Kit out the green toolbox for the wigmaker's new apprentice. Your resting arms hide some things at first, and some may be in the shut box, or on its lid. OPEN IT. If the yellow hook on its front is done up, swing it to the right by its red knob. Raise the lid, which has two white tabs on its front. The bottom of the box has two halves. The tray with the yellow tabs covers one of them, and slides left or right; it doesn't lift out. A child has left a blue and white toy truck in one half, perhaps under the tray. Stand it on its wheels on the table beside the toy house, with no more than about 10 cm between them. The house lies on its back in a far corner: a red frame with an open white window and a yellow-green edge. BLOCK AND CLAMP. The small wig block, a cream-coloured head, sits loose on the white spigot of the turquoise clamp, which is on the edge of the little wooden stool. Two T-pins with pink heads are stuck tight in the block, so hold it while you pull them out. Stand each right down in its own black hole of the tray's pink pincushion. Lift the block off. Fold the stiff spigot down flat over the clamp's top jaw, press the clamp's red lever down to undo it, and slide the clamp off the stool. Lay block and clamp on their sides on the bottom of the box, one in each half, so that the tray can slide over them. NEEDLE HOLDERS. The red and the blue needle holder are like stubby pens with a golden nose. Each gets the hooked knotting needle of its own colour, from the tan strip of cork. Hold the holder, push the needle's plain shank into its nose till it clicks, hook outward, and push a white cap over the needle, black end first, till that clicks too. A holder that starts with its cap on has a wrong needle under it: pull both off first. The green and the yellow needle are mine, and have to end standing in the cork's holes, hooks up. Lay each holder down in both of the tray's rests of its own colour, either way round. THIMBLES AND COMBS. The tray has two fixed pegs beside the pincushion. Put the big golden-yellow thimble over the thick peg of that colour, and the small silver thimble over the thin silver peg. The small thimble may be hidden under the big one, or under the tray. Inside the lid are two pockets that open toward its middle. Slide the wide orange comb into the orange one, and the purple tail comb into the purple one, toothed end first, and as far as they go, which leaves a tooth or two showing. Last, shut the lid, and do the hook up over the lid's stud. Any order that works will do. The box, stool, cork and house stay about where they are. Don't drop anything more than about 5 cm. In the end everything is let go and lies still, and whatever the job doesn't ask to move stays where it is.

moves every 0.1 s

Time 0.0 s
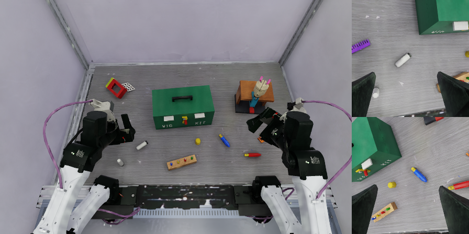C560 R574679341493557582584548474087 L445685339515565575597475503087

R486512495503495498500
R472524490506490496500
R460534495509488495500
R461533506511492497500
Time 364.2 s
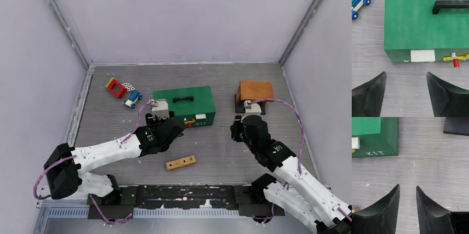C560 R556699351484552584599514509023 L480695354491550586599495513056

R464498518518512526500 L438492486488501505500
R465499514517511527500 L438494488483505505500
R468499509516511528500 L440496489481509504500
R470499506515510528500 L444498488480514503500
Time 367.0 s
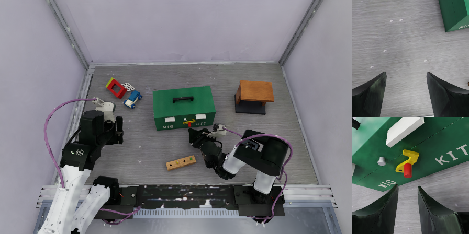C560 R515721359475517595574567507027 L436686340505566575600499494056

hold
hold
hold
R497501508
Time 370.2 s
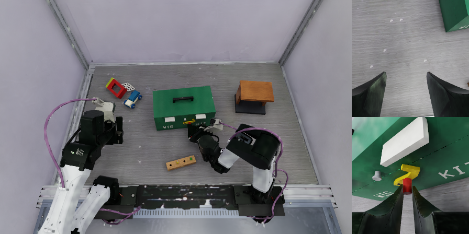C560 R513723366475517595575566507013 L436686340504566575600499495056

R499497501501501487490
R499496501502501482490
R500495502503501477490
R499495502504501474490
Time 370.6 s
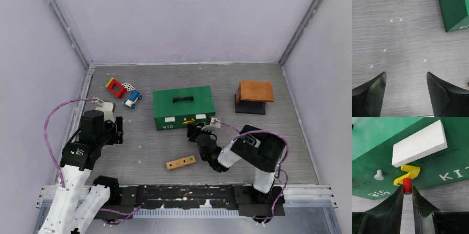C560 R513722366478520595584554508013 L436686340504566575600499495056

R498495502504501471490
R498494502504501469490
R497494502504501467490
R496495502504501466490
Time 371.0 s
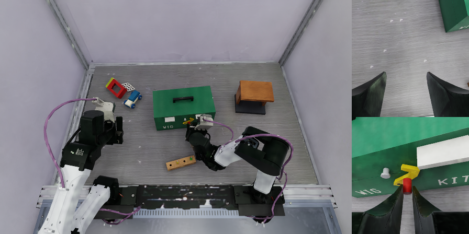C560 R512720366484522596595529509013 L436686340504566575600499495056

R496495502504500466490
R496495502504500466490
R495496502504500466490
R495496502505500466490
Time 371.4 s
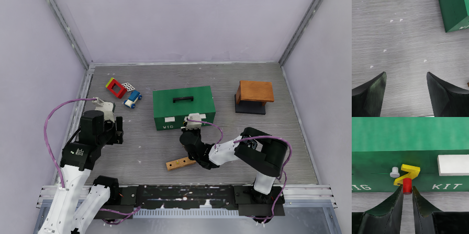C560 R511719366491524597599498510013 L436686340504566575600499495056

R495497502505500467490
R495497502505500469490
R495498502504500472490
R495498502504500474490
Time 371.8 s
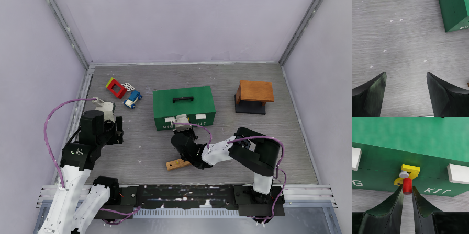C560 R510718366497522597595470510013 L436686340504566575600499495056

R496499502503500478490
R497499502503500481490
R497499502502500486490
R497499502502500489490
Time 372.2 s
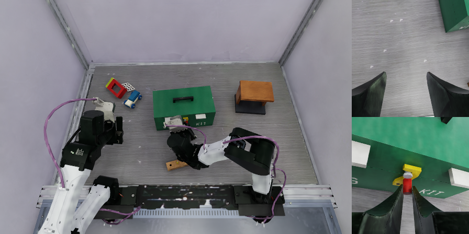C560 R509717366500521598590457509013 L436686340504566575600499495056

R497499502502500492490
R498499502501500494490
R498499502501500495490
R498499502501500496490
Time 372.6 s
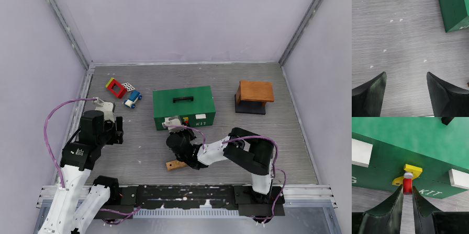C560 R509717366501520598588454509013 L436686340504566575600499495056

R498499502501500496490
R498499502
R497499501
R497499501
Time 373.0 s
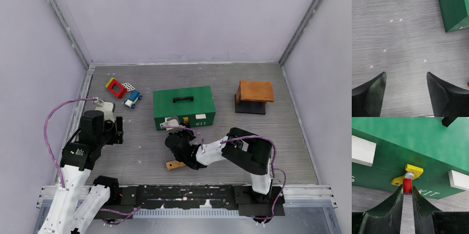C560 R509717366502520598586449509013 L436686340504566575600499495056

R497499501
R497499501500499503490
R497499501500499503490
R498499501500499503490
R498499501500499503490
R499499501500499503515
R499498501501500503515
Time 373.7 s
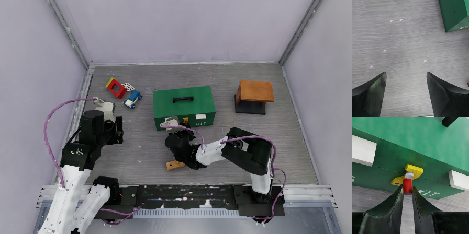C560 R509717366501520598586450509019 L436686340504566575600499495056

R499498501501500503514
R504502499
R508506497499501497500
R509508497498502496500
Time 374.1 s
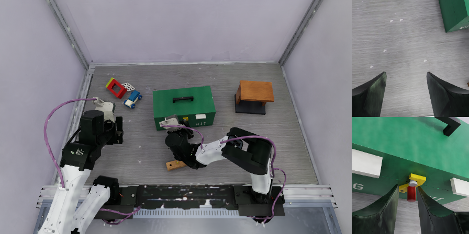C560 R506715367499518598588454510026 L436686340504566575600499495056

R509508497498502496500
R509508497498502496500
R508507497499501497500
R507502485
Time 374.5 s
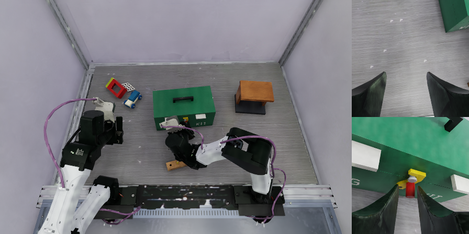C560 R508717366499519598587451510026 L436686340504566575600499495056

R505497473
R520486470500502501500
R534474469500501503500
R549466479500502505500
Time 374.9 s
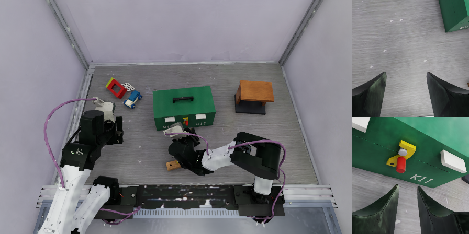C560 R515716358499522598585448512026 L436686340504566575600499495056

R555465487500503506500
R553472493498503504500
R553479496496502502500
R549484496493500501500
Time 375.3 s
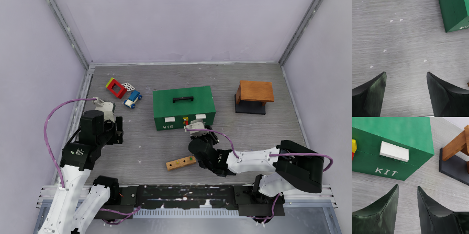C560 R533705356503521598588454508026 L436686340504566575600499495056

R546487495492499501500
R543489494490498501500
R543493493488498500500
R542496490486498500533
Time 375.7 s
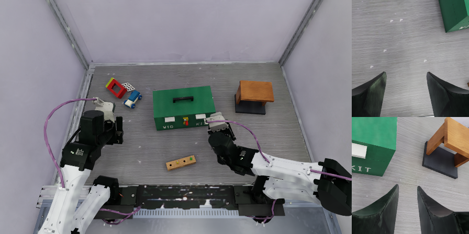C560 R549698355504527596591459507031 L436686340504566575600499495056

R541498488485497500533
R538498485483497502524
R534494485482497504500
R529490483482497508500
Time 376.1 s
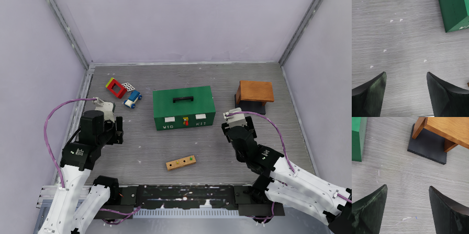C560 R564696352507539592592463509059 L436686340504566575600499495056

R525489481481498510500
R521490478480498514500
R516488477479498518500
R508488479480499521500
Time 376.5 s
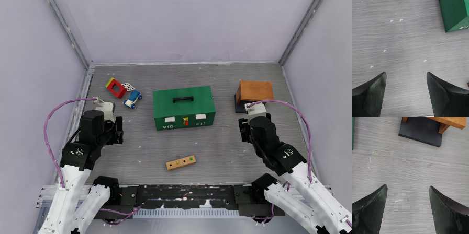C560 R575691347507553585597476507059 L436686340504566575600499495056

R501487482482499524500
R492489486486497521500
R488493491489495518500
R485496494493494512500
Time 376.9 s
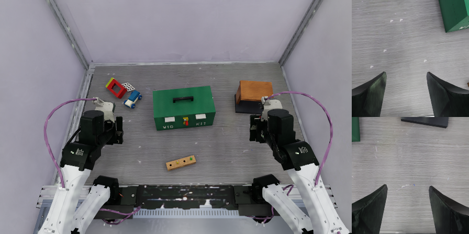C560 R578689343500564577600494505059 L436686340504566575600499495056

R485496497497494508500
R487493500500495506500
R490490503502496504500
R492489504502497504500
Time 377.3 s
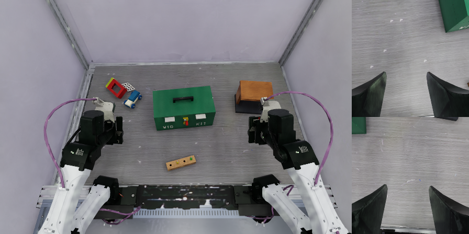C560 R576690341496567574600497507059 L436686340504566575600499495056

R493489505503497503500
R494490505503498503500
R495494504
R497496503
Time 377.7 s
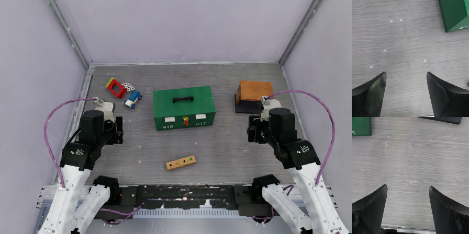C560 R575688342494566575600500509059 L436686340504566575600499495056

R499497503
R500497503
R500498502
R500498502
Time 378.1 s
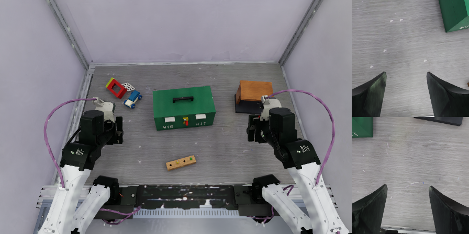C560 R575687342493566575600500509059 L436686340504566575600499495056

hold
hold
hold
hold
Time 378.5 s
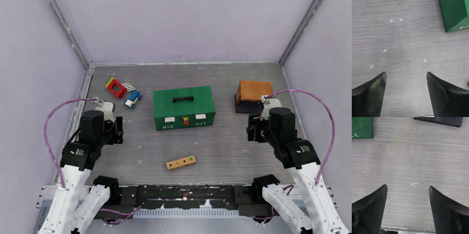C560 R575687343493565576600500509059 L436686340504566575600499495056

hold
hold
hold
hold
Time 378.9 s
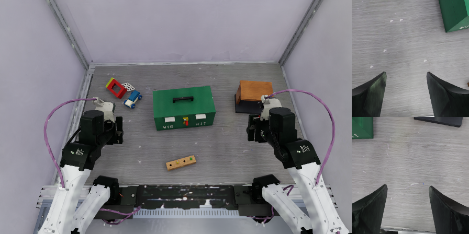C560 R575687343493565576600500509059 L436686340504566575600499495056

hold
hold
hold
hold
